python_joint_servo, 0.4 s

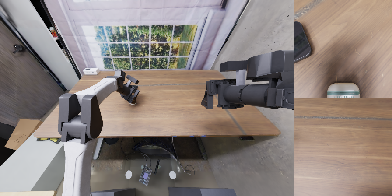R joints 1 73 73 -42 -1 -1, 337 -242 239, 74 3 -67, 4 -100 0, 74. L joints -6 139 120 -41 21 32, 549 152 39, 42 -41 -81, -69 -72 1, 73. Camera 87 37 547, 69 -1 -72, -2 -100 -1
right.servo_j([0.017, 1.268, 1.274, -0.739, -0.015, -0.016])
right.gripper.move(0.074)
left.servo_j([-0.109, 2.429, 2.086, -0.716, 0.367, 0.562])
left.gripper.move(0.073)

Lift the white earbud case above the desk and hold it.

left.servo_j([-0.119, 2.485, 2.103, -0.697, 0.345, 0.550])
